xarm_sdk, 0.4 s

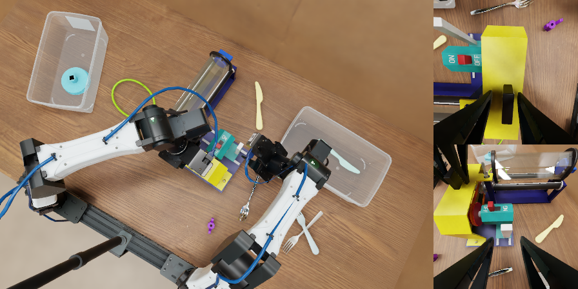R 414 -209 145, 7 74 -67, 99 -10 -1, 44. L 317 -62 160, -4 -24 -97, -99 10 2, 40. Camera 271 -180 959, 14 8 -99, 49 -87 0
right.set_servo_cartesian([413.6, -209.0, 145.4, -179.5, -48.3, 83.6])
right.set_gripper_position(400)
left.set_servo_cartesian([317.1, -62.0, 160.1, 178.8, -14.1, -95.4])
left.set_gripper_position(362)

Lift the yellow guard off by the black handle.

right.set_gripper_position(409)
left.set_servo_cartesian([313.6, -56.6, 160.5, 179.2, -13.9, -94.6])
left.set_gripper_position(360)
